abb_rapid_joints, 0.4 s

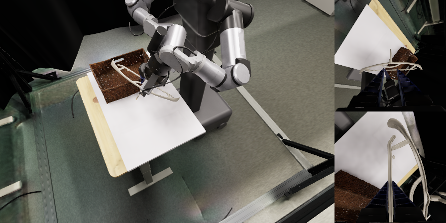R joints -73 -15 71 -104 -41 85 -131, 316 124 224, 27 28 -92, 56 74 38, 13. L joints -35 60 2 -116 80 100 8, 393 234 381, 31 -31 -90, 60 -67 44, 37. Camera 567 785 1052, -24 -48 -84, -89 45 0
T_ROB_R: MoveAbsJ [-72.7,-15.2,71.3,-104.3,-40.9,85.1,-130.8], vmax, fine, tool0;
T_ROB_R: g_MoveTo 12.6;
T_ROB_L: MoveAbsJ [-34.7,59.9,2.5,-115.6,80.0,99.7,7.9], vmax, fine, tool0;
T_ROB_L: g_MoveTo 37.3;

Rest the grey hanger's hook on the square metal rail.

T_ROB_R: MoveAbsJ [-72.8,-15.2,71.3,-104.3,-40.9,85.1,-130.7], vmax, fine, tool0;
T_ROB_R: g_MoveTo 0.0;
T_ROB_L: MoveAbsJ [-30.6,59.3,-0.1,-117.7,76.4,92.6,9.5], vmax, fine, tool0;
T_ROB_L: g_MoveTo 36.2;
